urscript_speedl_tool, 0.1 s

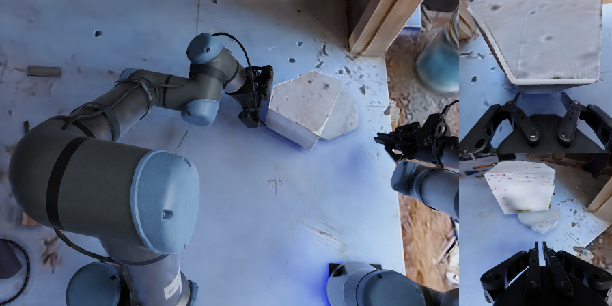R 405 920 316, -61 67 42, 57 0 82, 12. L 93 930 403, 53 84 -12, -21 0 -98, 87. Camera 973, -1 96 29, 100 1 0

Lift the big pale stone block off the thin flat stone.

speedl(in_tool([0.000, 0.000, 0.000, 0.00, 0.00, 0.00]), a=5) # right
rq_move(220) # right
speedl(in_tool([0.013, -0.005, 0.003, 0.00, 0.00, 0.00]), a=5) # left
rq_move(0) # left
